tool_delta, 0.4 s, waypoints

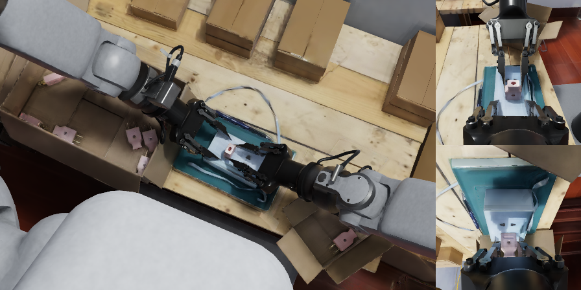R 30 1179 218, -72 58 39, -47 0 -88, 26. L 8 1193 232, 63 70 -33, -47 0 -88, 43. Camera 1256, 0 98 19, 100 0 0

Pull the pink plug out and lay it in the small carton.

R474500483500499500474 L499500497500499500501
